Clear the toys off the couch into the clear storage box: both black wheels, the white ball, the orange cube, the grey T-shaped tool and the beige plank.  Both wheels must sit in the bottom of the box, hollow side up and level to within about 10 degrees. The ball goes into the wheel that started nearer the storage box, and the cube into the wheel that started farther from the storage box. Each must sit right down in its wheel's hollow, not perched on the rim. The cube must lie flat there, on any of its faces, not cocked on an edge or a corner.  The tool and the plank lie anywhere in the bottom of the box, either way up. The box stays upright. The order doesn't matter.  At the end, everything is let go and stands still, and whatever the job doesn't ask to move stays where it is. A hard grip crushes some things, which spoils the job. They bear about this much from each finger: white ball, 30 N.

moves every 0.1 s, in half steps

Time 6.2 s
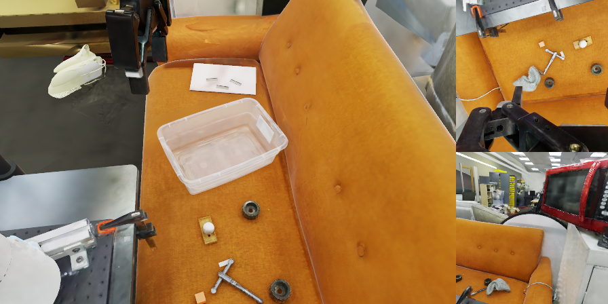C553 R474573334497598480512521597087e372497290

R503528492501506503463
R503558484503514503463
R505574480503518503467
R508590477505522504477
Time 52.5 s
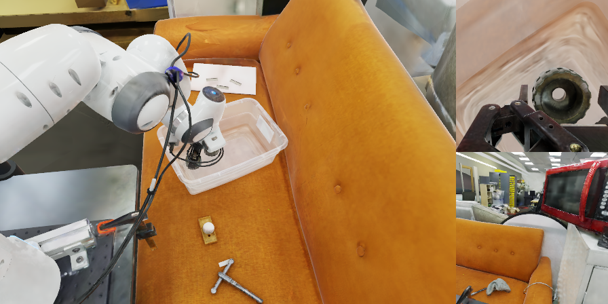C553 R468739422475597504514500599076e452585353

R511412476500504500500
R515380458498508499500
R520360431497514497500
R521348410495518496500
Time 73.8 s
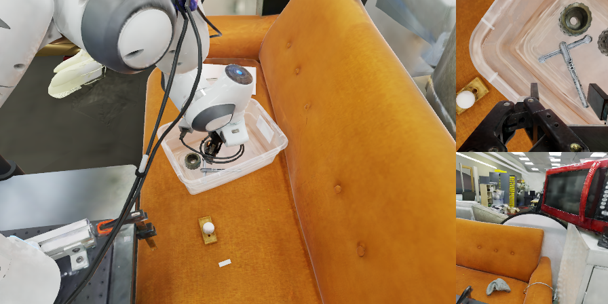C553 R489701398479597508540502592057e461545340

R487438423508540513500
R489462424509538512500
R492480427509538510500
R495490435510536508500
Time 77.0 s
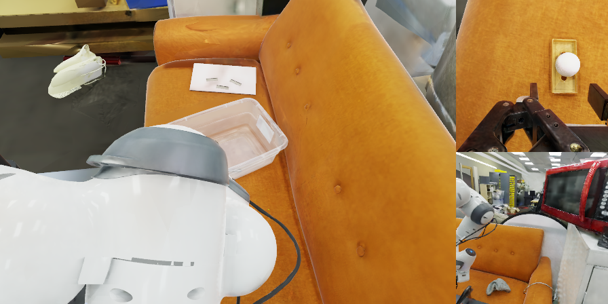C553 R485724343481587545595505530057e485569274

R529514508504504495500
R518508509503504497500
R510504508
R504498508
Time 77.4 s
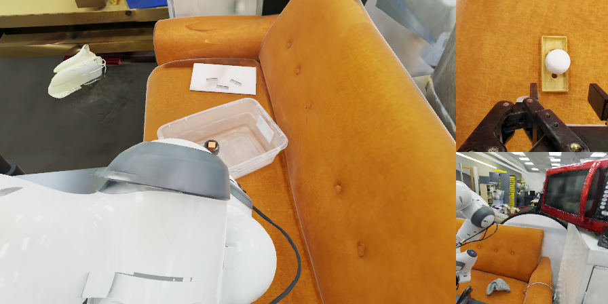C553 R488726344483587547596503528057e485571272

R501496504
R499496502
R498496499
R497496497
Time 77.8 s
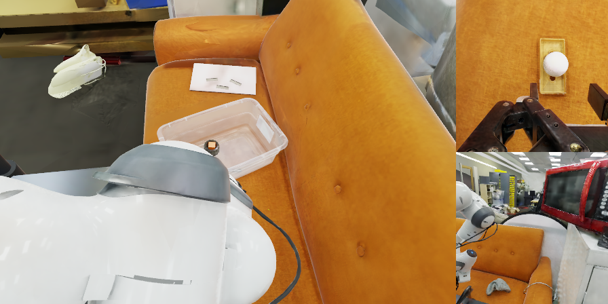C553 R488726345484587547596503528057e485572272

R497496497
R497496497
R497496497
R497496497
R497496497
R497496497
R494514506
R491530514
R490546522
R489562530
R495558526
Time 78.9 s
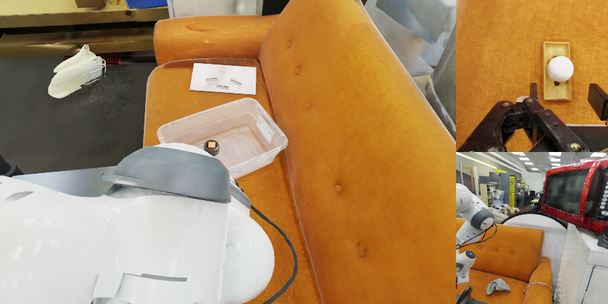C553 R486728347483586547596503528057e485575274

R498562525
R501560522
R502558518
R502548511
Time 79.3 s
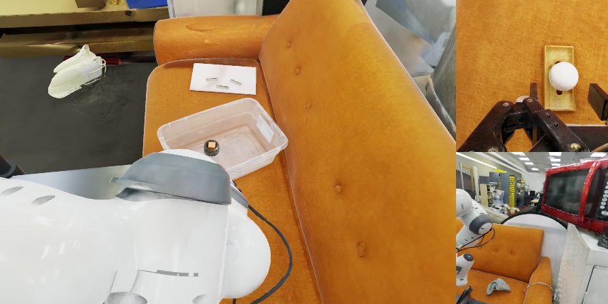C553 R485734350483586548596503528057e485580276

R503544510
R503542510
R503540510
R500540511
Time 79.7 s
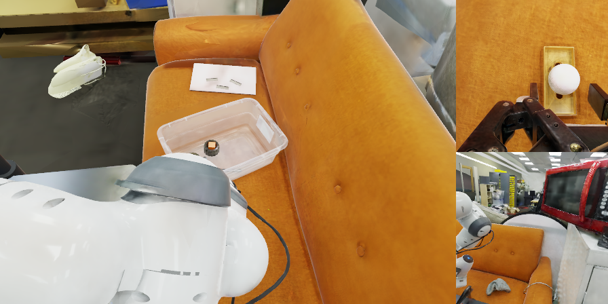C553 R485736352483586548596503528057e485583277

R499540510
R499540510
R500536506
R501532503
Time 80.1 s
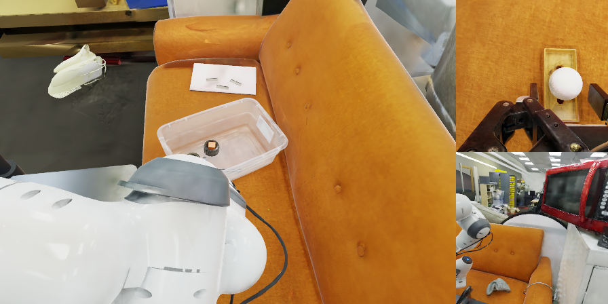C553 R485739353483586548596503528057e485586279

R502526501
R503524499
R500520500
R500514500
